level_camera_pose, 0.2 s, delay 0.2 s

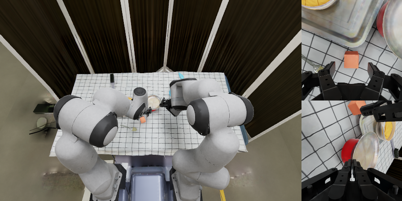R 78 1022 579, -61 73 31, -65 -68 33, 4. L -65 1045 493, 0 100 0, 93 0 36, 64. Camera 1114, 0 85 52, 100 0 0
R520755395439573531435432533004 L484761373500600500593500536064

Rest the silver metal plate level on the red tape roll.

R518759398438572531436431533000
